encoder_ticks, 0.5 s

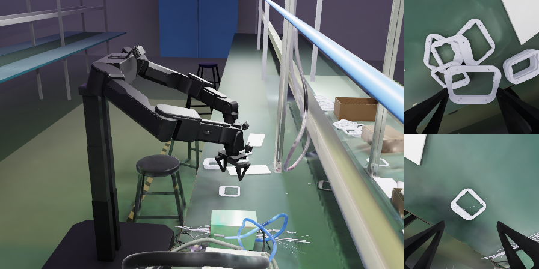R joints -70 36 89 -67 -75 13 73, 525 -243 85, 0 0 -100, 71 -70 0, 99. L joints 61 -30 -77 78 74 17 -80, 493 152 80, -4 -8 -100, -48 -87 9, 87. Camera 560 -1766 809, -10 93 -34, 99 10 0
1254,2460,3060,1288,1194,2193,2878,99,2741,1704,1167,2933,2892,2241,1140,87

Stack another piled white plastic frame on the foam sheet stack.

1256,2459,3059,1293,1188,2196,2879,100,2755,1777,1106,3023,2910,2523,1153,80
